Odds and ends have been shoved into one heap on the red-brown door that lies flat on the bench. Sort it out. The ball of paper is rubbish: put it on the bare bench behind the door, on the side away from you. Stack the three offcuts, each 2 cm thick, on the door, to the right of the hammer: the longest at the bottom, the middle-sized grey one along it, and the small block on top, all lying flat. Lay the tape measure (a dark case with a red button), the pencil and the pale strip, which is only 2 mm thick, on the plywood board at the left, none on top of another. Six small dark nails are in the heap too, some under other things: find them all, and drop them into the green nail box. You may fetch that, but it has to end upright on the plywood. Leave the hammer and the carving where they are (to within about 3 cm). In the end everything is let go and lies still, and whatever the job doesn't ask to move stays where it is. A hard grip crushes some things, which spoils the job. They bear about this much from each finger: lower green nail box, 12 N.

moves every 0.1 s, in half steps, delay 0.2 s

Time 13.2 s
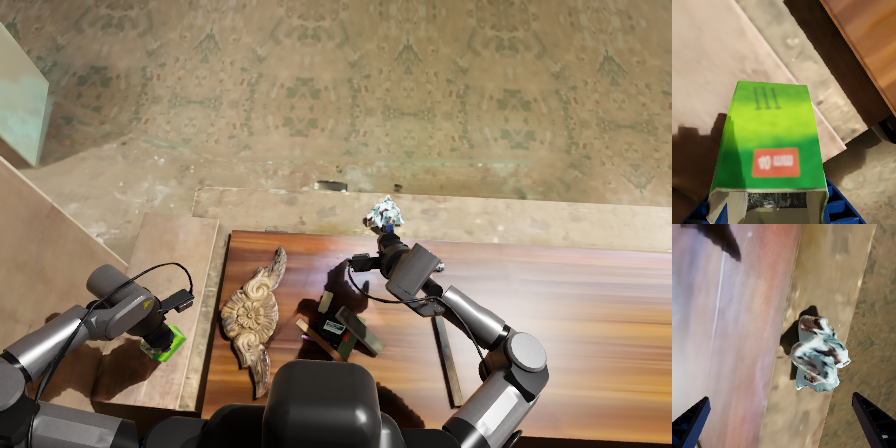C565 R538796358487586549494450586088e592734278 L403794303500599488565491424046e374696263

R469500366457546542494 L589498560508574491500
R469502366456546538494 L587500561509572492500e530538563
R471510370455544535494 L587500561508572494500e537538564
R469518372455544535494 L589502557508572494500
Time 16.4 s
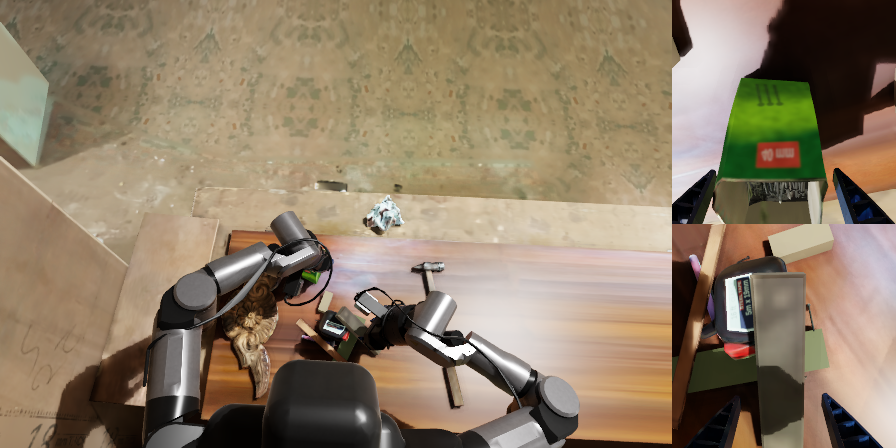C565 R526804311459590514557513581051e603738260 L491814360512598514408505540071e436725307

R493520502
R485540505
R480540501
R483532498
R490516499500500500460
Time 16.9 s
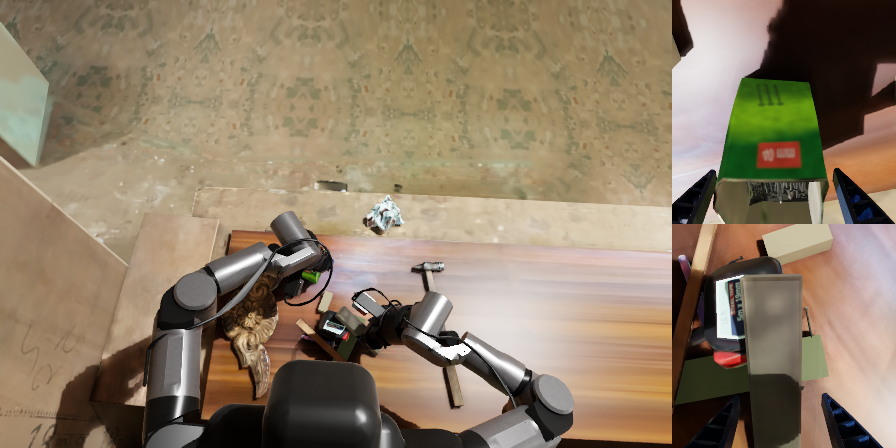C565 R524810312460590515558513581051e602740260 L491814360512598514408505540071e436725307

R496506499500500500460
R498502499500500500463
R497500497500500500467
R497500497500500500467
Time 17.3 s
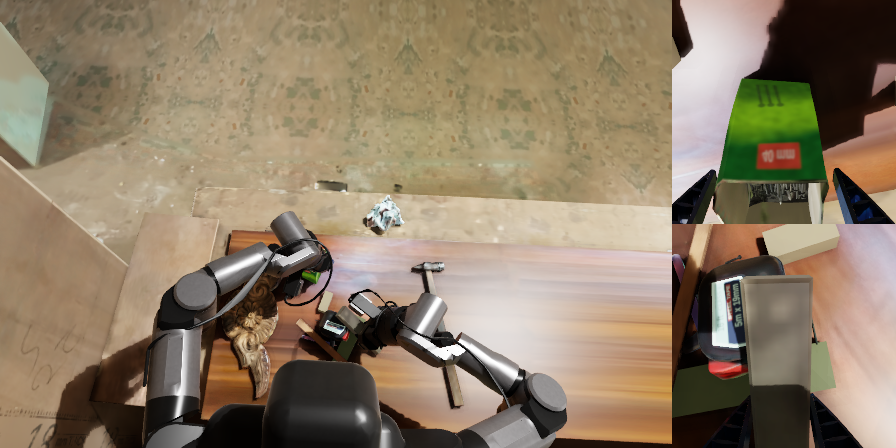C565 R523812312460590515558512581034e600742261 L491814360512598514408505540071e436725307

R497500497499500502467
R503484497
R508466497
R513452501
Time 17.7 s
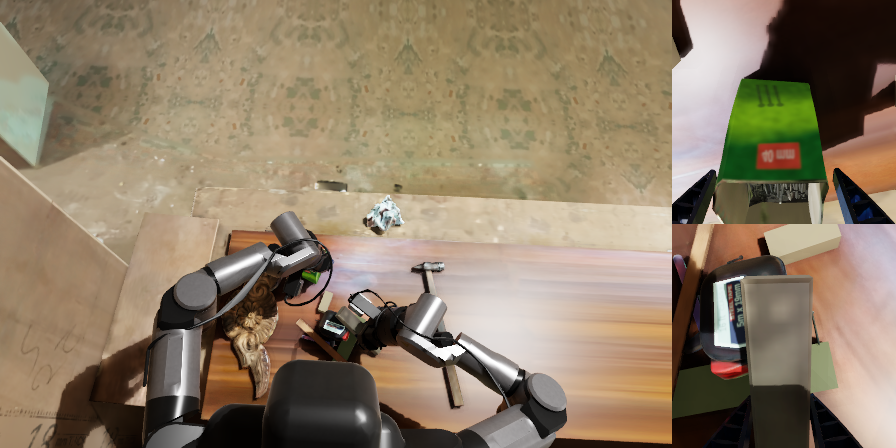C565 R522811311459590514558514580034e601741261 L491814360512598514408505540071e436725307

R511448502
R507468504
R502488504
hold
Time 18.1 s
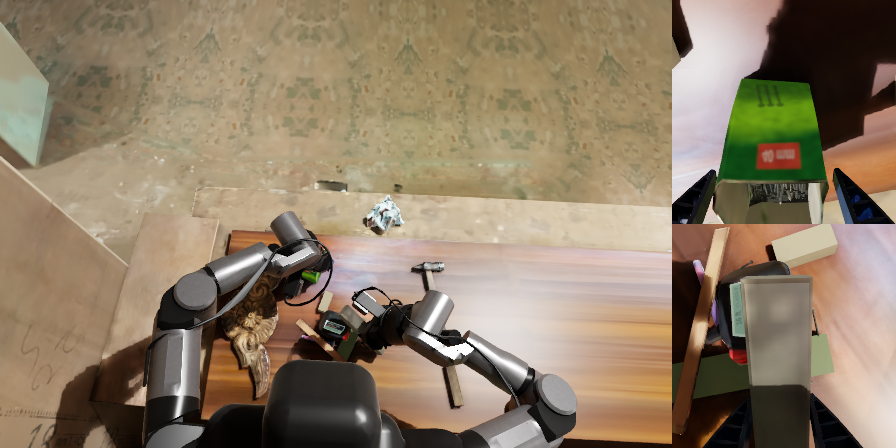C565 R524803311459590514558513580034e603737260 L491814360512598514408505540071e436725307

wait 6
R513476501500502497490 L497474495
R524452500498504499490 L494448492
R568452501494512495490 L491418498
R612468500488520489490 L491406495
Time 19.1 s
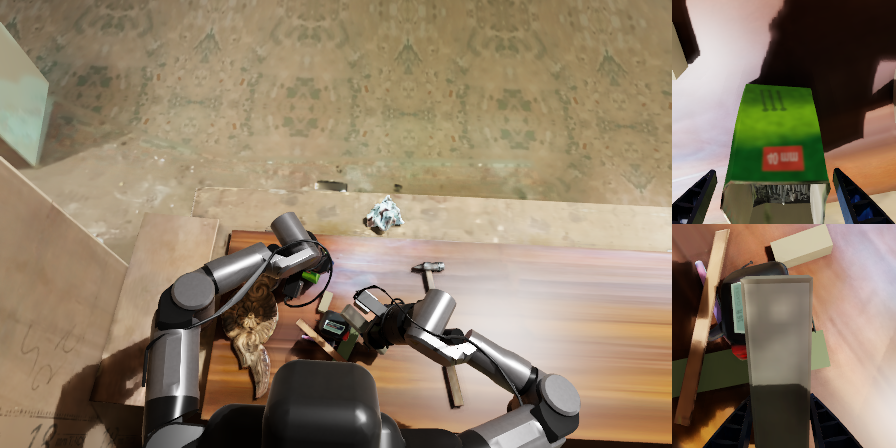C565 R526798310460591514559514579034e605733259 L490810359511598514408505540071e433723307

R637488498486526485490 L501416466497484495495
R641500497485528487490 L510434440492466491495
R641504494485528487490 L518472410488452487494
R644502494485528487490 L522500394486440485494
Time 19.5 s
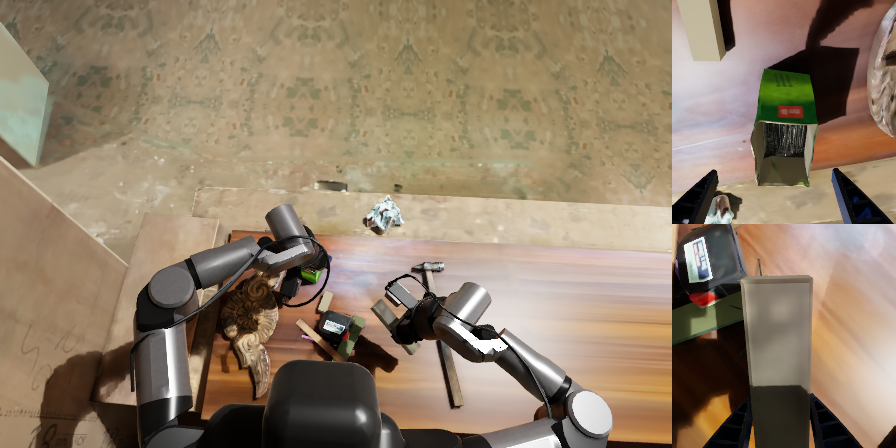C565 R551794310469594511572516568034e611720252 L490795351513598512404509527067e427715308

R640502493486528488490 L521518382483438485494
R641504494488528487490 L521520382482440487494
R640504493488528487490 L521520382482440487494
R641502491488528487490 L522520384482440487494
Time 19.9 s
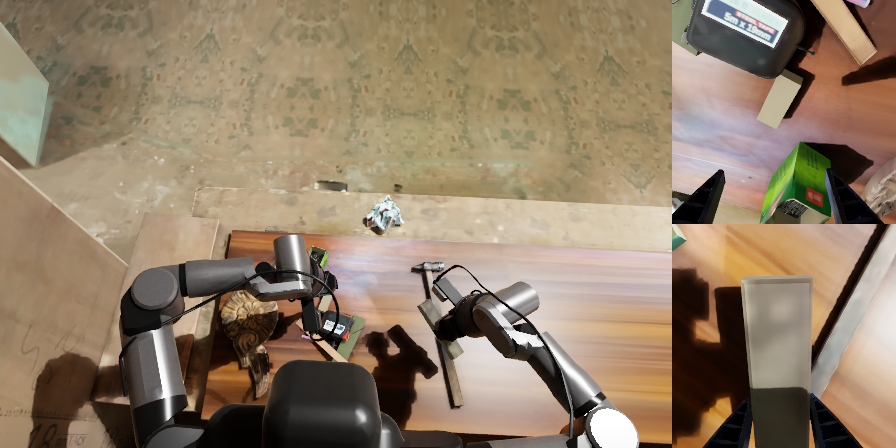C565 R579794309479598507585514551034e613710246 L496796328519598508405520478060e421715307

R641500491488528487490 L520522387479440487494
R638502491488530487490 L521522388478442489494
R636502494491530486490 L516526413484460491494
R634504496491528486490 L510530440491476495494
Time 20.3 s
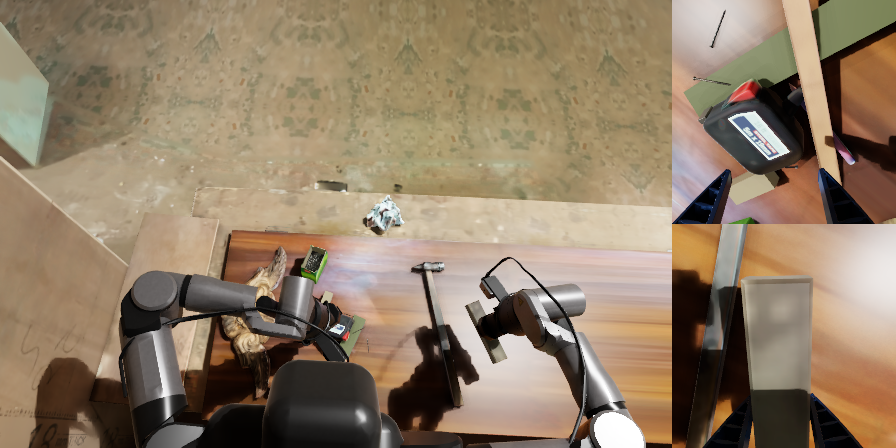C565 R608794307490600501594509532034e613708245 L500800305526597505428522434051e420720306

R622528498492524488490 L503518473496488499494
R606552500494524489490 L501506490497498500494
R558564498495514496490 L499500502500500500494
R517564502 L500500503500500500494
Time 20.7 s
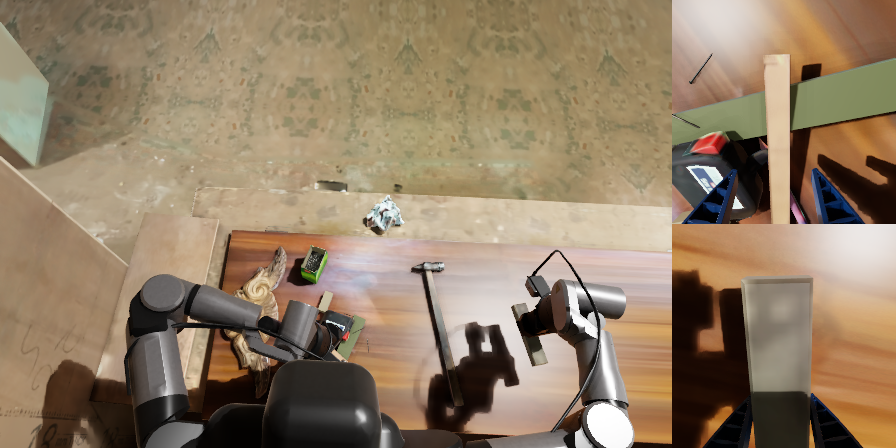C565 R634799306500600496599500515034e612715249 L502804297527596503436521426043e421724306

R502538501e495512512 L500498503500500500494
R498514499e499496504 L499498502500500500494
R504498501
hold
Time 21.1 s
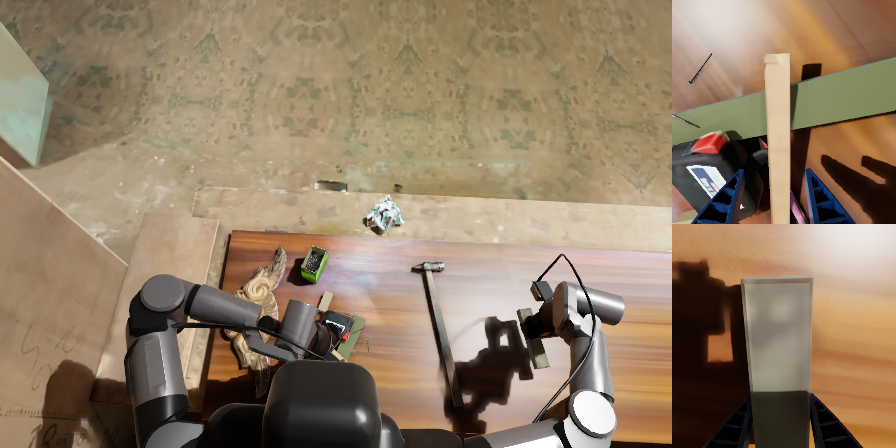C565 R636807306500600495599501513034e610721253 L502804297527596503436521426035e421724306

hold
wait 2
R500498497498502499505 L504522501499500502500
R498496496 L507544504498500506500
R500534497 L511558499
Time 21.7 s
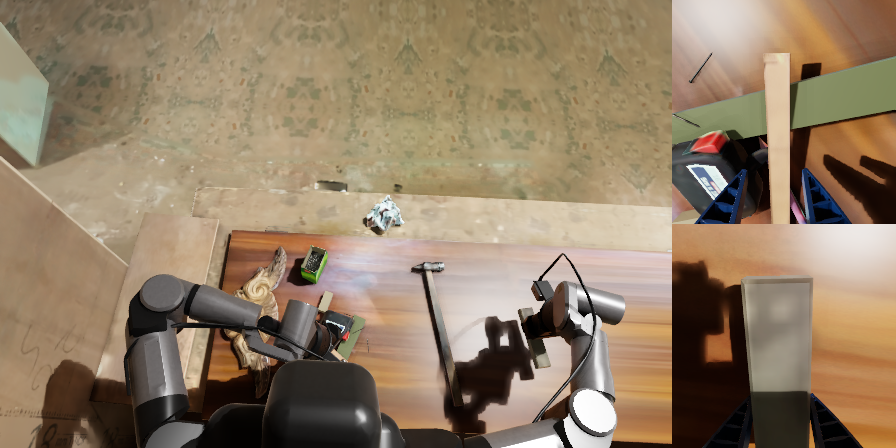C565 R636807306500600495599501512034e610721254 L502805298527596503436521426034e422726306

R503574497 L514560499
R497576492 L510544495
R498550496 L505526494
R501522498 L504512498500502500495
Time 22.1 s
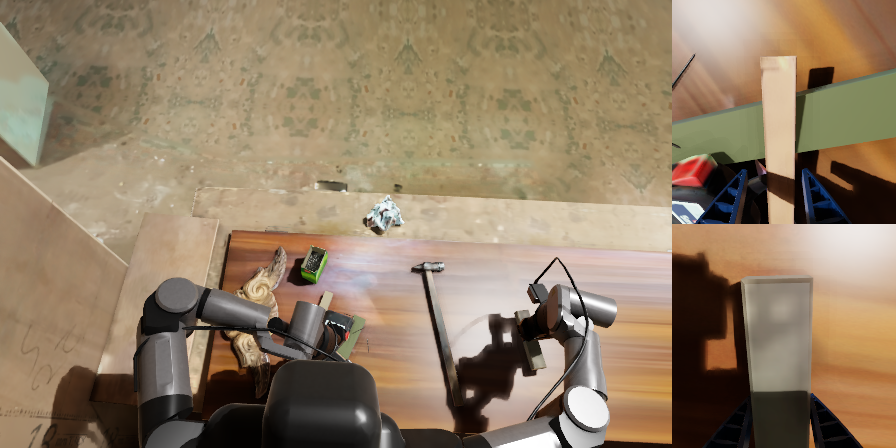C565 R636817306500600495599500512034e609724255 L504816298525597502435518426034e426730305

R500508500 L501506498500502500495
R502500501500502500514 L501502498500500500490
R502500501500502500514e502488504 L503502497500500500490
R500498500500500500509e502488504 L501502496500500500490
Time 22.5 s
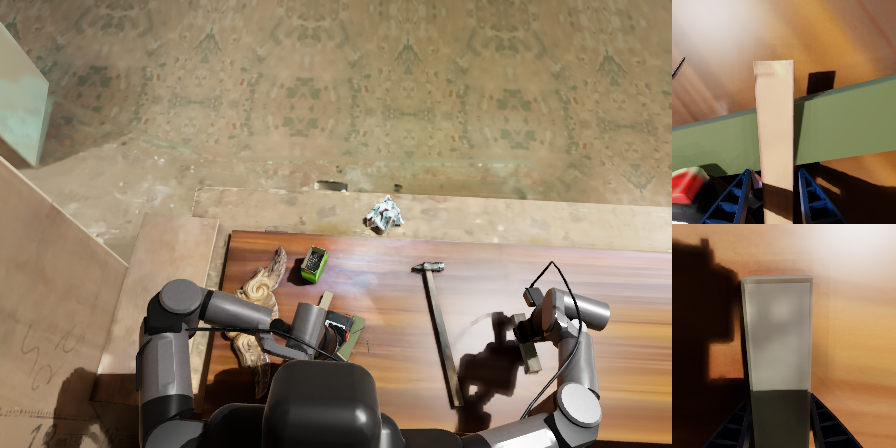C565 R636820305500600494599500511038e608727256 L504817299525597502435518426026e426732305

R506496500 L500502497500500500490
L500484497500500500491
R497504497 L498466499499500502492
L502452504500500500495
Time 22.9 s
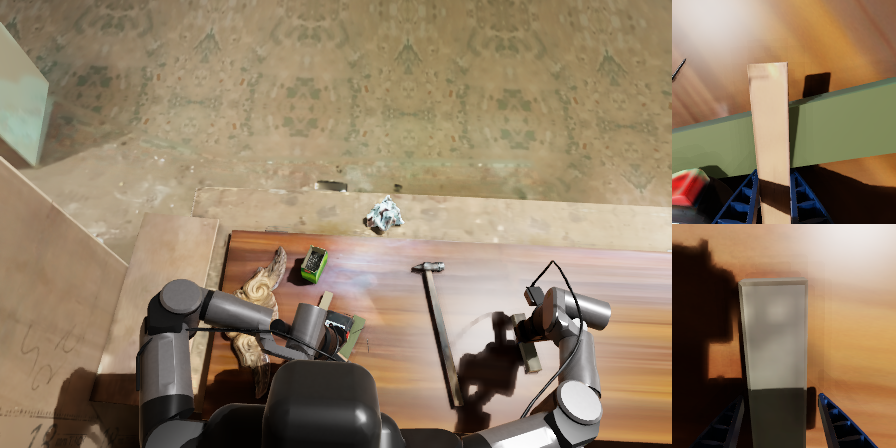C565 R636820306500600495599500512047e608726256 L504816297525597502435518426018e426731305

L502448507501500498495
L502466504501500498505
L502486504
hold
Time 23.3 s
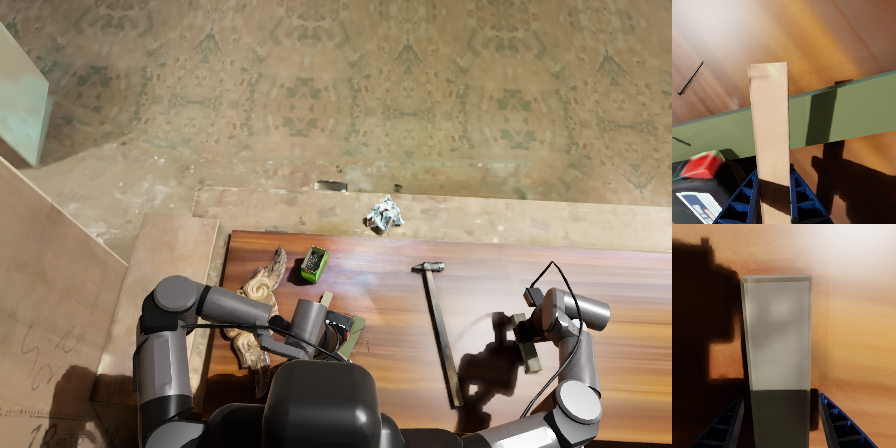C565 R636820305500600494599500511047e608726256 L505808298525597502435518426018e426727306

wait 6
R499470502 L490476505
R500438503 L481452510502502501500
R478422504502478501495 L440454529503508503500
R451422505502458501495 L402468542503512505500
